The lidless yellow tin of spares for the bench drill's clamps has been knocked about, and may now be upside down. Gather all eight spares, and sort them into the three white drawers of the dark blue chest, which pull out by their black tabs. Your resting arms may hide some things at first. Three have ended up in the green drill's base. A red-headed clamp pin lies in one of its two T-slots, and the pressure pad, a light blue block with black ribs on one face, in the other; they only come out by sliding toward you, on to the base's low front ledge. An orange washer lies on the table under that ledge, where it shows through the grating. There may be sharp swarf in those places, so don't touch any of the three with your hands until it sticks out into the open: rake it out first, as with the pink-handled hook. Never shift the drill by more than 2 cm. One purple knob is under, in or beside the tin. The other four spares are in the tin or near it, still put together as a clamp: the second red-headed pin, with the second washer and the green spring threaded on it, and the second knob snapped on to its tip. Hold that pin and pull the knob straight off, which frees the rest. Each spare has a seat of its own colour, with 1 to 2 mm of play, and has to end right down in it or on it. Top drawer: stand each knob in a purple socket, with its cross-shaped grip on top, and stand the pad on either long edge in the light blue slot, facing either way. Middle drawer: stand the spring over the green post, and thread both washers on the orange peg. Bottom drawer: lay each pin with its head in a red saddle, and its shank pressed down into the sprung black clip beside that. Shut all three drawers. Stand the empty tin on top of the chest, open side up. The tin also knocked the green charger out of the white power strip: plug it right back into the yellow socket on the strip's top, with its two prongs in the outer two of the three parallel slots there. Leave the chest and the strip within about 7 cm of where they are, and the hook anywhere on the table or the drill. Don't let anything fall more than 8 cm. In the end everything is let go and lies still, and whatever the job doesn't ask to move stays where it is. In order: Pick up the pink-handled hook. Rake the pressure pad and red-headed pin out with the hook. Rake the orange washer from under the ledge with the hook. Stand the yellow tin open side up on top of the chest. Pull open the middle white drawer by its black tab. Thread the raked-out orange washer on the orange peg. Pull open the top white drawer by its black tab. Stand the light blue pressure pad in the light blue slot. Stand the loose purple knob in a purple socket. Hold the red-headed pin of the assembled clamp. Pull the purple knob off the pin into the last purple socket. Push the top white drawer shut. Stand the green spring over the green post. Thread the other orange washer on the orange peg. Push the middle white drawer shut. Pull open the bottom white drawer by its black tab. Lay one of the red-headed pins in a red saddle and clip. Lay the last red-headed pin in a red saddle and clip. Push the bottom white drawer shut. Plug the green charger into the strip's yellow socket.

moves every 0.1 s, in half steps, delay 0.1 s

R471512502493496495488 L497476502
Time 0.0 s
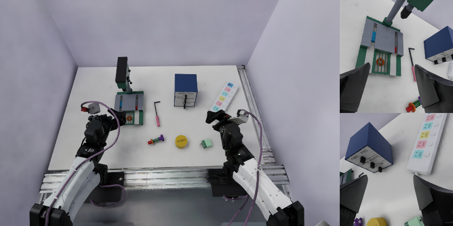C559 R560695371501518598584553489087 L438695370509522597587451503087

R443522505488492491488 L491452505
R419530507483488487491 L489426509
R441504510492496493500 L488420511
R447474521502502499487 L493418511
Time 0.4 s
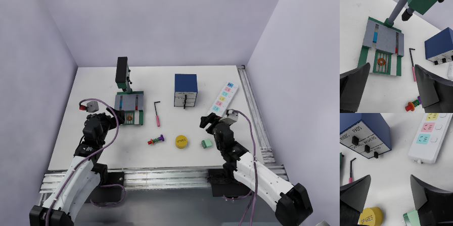C559 R550708368494535593591540491075 L437688370507523597587451505087

R441456529508504502487 L493428508
R420460529504500500490 L492418509
R433466524 L493426508
R436472525502500499488 L494426506
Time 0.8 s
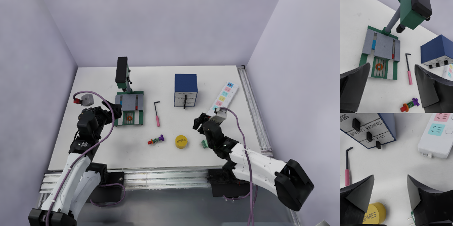C559 R540711370492542591594533493062 L435679372507523597587451506087

R434470526504500500488 L495428503
R415476528501496495490 L492414507
R429476524 L494424506
R432484522502498496487 L498450501
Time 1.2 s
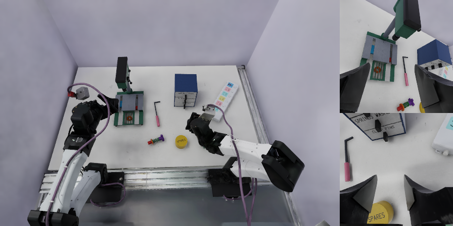C559 R530714371491547588597525497050 L434670373507523597587451505087

R429478524504498495488 L501478497
R409486526501494490491 L501484497
R427484521501496495500 L500478500
R432488518501496490487 L500476500
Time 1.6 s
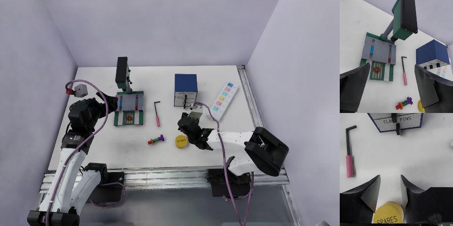C559 R519717372489551585598519502038 L434670373508525597587451505087

R432492518499496487487 L501478502
R412500520499492482490 L501488502
R433496515501494486500 L501494502
R439498514502494483500
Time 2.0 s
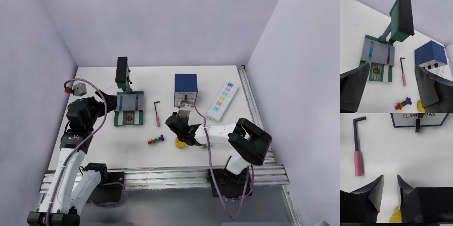C559 R508720373488555583599513506025 L434667373509523597587451504087

R437498515502492478500
R421500519502490476500
R433496515503490480500
R449494511504492479500
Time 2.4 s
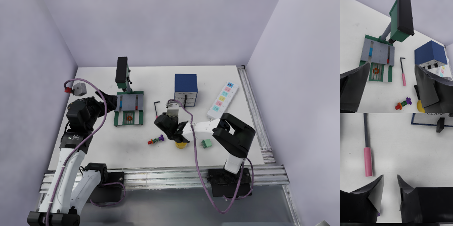C559 R497724374488558580599504512025 L434667373509523597587451504087

R460490511505494481500
R457490513506494483500
R460490511507494484500
R469488511505496485500
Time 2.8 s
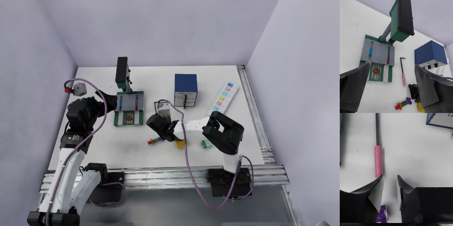C559 R492727375488561579599498517025 L434667373509523597587451504087

R475482512507498489500
R476480514508498491500
R477480513508498491500
R476482511508498491500
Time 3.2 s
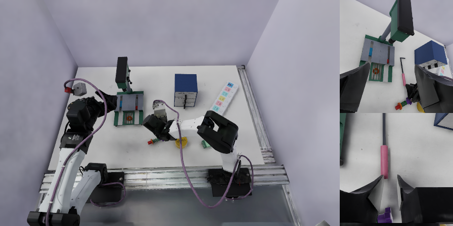C559 R489728375488562578598494520025 L434667373509523597587451504087

R475480512508500491500
R481478511508500493500
R485476511509502495500
R493476511509502495500
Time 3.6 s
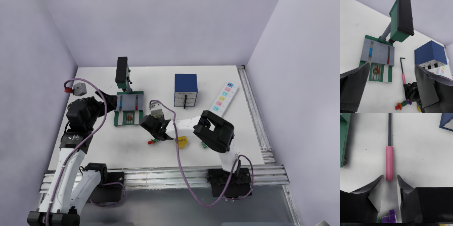C559 R487729375489562578597491521025 L434667373509523597587451504087

R493474511508502498500
R493474511508502498500
R492474509509502500500
R492476509509502500500
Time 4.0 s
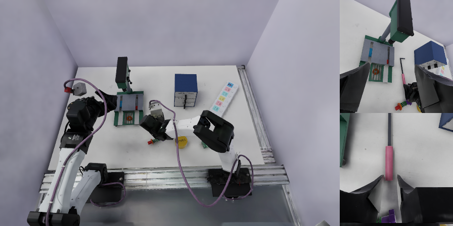C559 R486728376490562578597490521025 L434667373509523597587451503087

R494484506506502499500
R499490503
R501496502
hold
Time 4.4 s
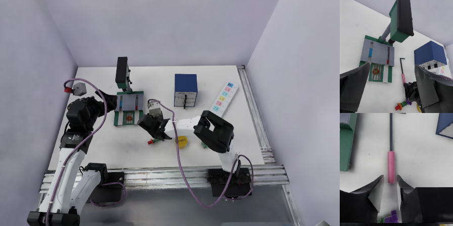C559 R485725377490559580597489520025 L434667373509523597587451503087

hold
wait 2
R499512514
R497520527
R496526534500498500500
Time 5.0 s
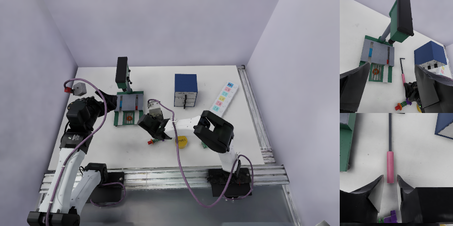C559 R486726377491559580597488520025 L434667373509523597587451503087

R491522537
R492510534499498507500
R486504531500498509500
R484502528499496510500
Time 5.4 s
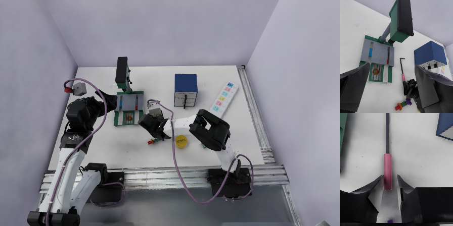C559 R487730380493559580597485520025 L434667373509523597587451503087

R483506526499496510500
R485510527498496508500
R485510527498498508500
R484510525498498508500
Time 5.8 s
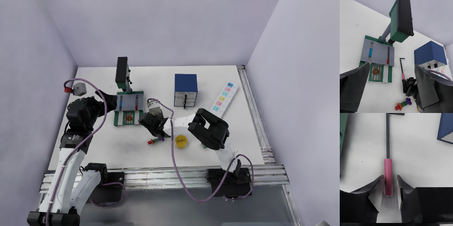C559 R486731382492559581597485520025 L434667373509523597587451503087

R486504520498498508500
R488502516496498509500
R489500513497498511500
R488498511497498511500
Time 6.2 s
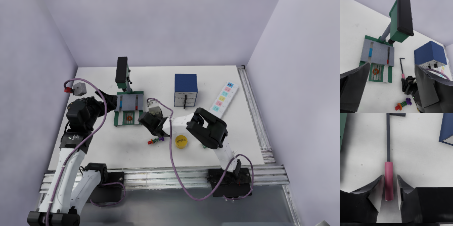C559 R485732383492559580597485520025 L434667373509523597587451503087

R490500510498498508500
R490500510498498508500
R492500509498498508500
R492500507499498505500
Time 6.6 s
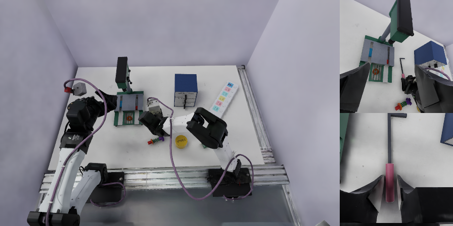C559 R485732384491559580597487521025 L434667373509523597587451503087

R495500503
hold
hold
hold
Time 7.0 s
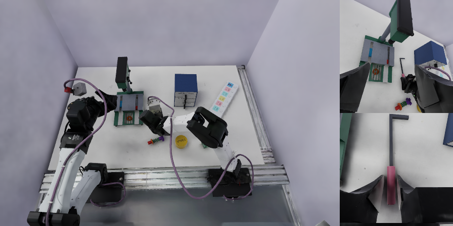C559 R484732385489560580597489522025 L434667373509523597587451503087

hold
R500500500500500500475
R500500500500500500475
R500500500500500500483
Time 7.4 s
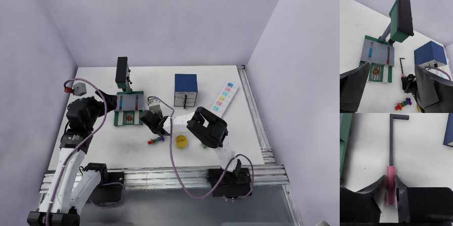C559 R484732385489560580597489522014 L434667373509523597587451503087

R502500499500500500486
R502500499500500500486
R500500500500500500486
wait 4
R502478496
R504456495497500499490
R493432495494502513490
R481406499493504527490
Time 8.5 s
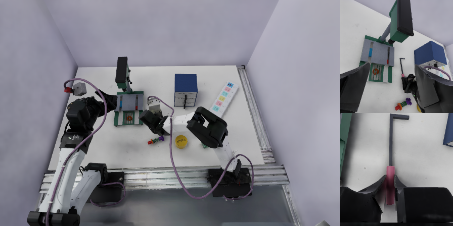C559 R484731385489561579597488522015 L434667373509523597587451503087

R471394502492506546490
R467394507491510558490
R467410507489512562490
R464424505487512562490
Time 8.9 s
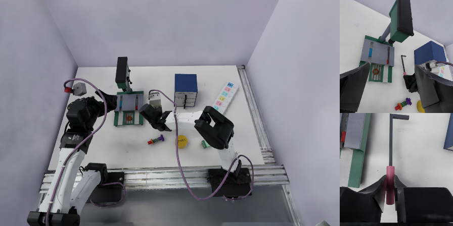C559 R480720386480561577598508520015 L434667373509523597587451503087

R461432504487510565490
R456430504488510567490
R457426506489510570490
R461430504490510568490
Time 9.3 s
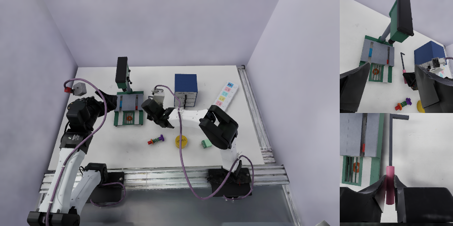C559 R475715387468559574594533514015 L434667373509523597587451503087

R464438502488510569490
R469446499488510567490
R469450499488510567490
R469448499488508567490
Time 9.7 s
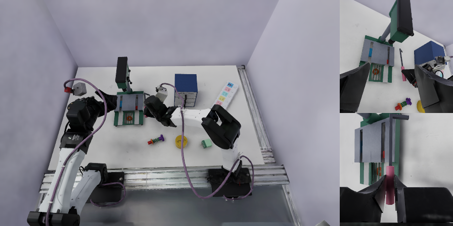C559 R470711388457554573582557507015 L434667373509523597587451503087

R468446500488508569490
R469448502488508569490
R470452501488508569490
R471458502488508567490
